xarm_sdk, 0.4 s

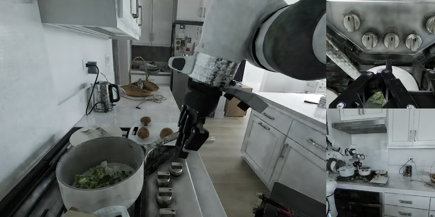R 397 306 187, 18 11 -98, -71 70 -5, 34. Camera 225 584 408, 61 -71 -35, -75 -66 5
arm.set_servo_cartesian([396.5, 306.0, 187.4, -177.2, 11.9, -134.3])
arm.set_gripper_position(335)

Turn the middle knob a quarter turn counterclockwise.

arm.set_servo_cartesian([403.6, 309.0, 145.5, -176.8, 11.8, -134.5])
arm.set_gripper_position(331)
